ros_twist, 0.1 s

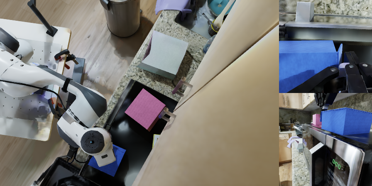R 504 -276 338, -1 3 -100, 27 96 2, 0. Camera 643 -263 1517, -2 17 -99, 99 14 0

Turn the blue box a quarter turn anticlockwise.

twist: {linear: {x: -0.002, y: -0.005, z: -0.001}, angular: {x: 0.00, y: -0.01, z: 0.06}}
gripper: {position: 0.000}
